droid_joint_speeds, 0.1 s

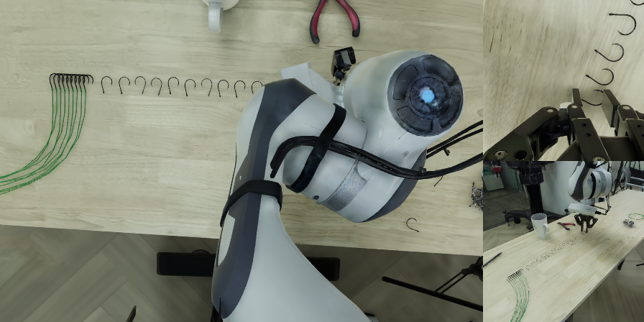R joints 2 54 -17 -94 25 145 47, 644 -157 21, 0 2 -100, 97 25 0, 28. Camera 645 -10 751, -15 2 -99, 1 -100 -2

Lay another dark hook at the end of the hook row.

[-0.03, 0.01, 0.03, 0.01, 0.02, 0.03, -0.04, 1.00]
